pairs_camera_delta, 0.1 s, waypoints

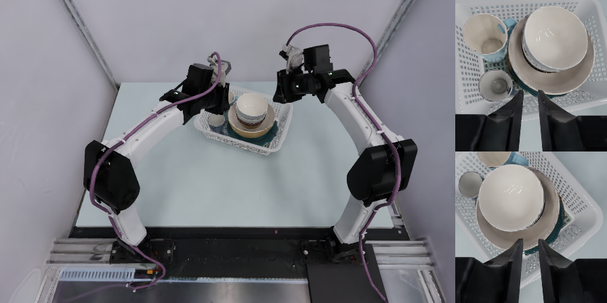R 172 -186 825, -47 -18 87, 85 -34 39, 19. L -10 -159 832, 49 -28 82, 85 34 -40, 19. Camera 856, -2 -51 -86

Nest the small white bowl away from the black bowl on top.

R: position x=+0 y=-1 z=-2 rotation rx=+0.0 ry=+0.0 rz=-0.1 grip=+1 | L: position x=+0 y=+1 z=+0 rotation rx=-0.3 ry=-0.5 rz=-0.2 grip=+1
